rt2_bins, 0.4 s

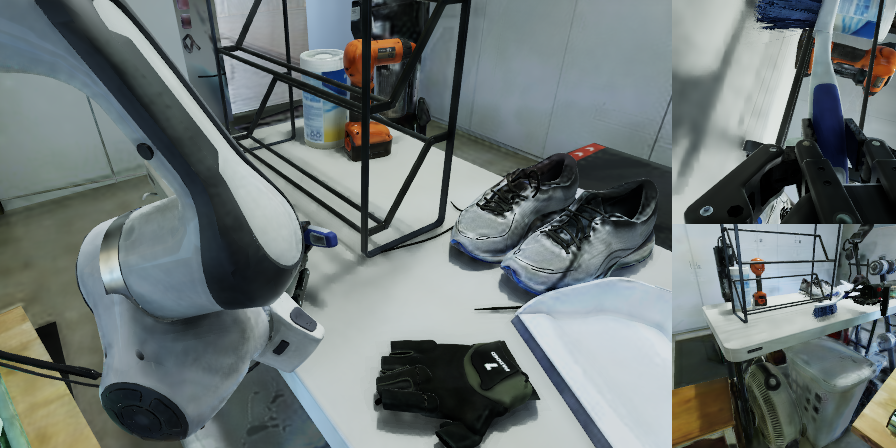R 472 -166 84, 85 50 -18, 6 26 96, 27. Camera 150 -590 437, 57 63 -53, 73 -68 -3

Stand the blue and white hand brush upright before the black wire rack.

0 128 128 127 128 127 129 254
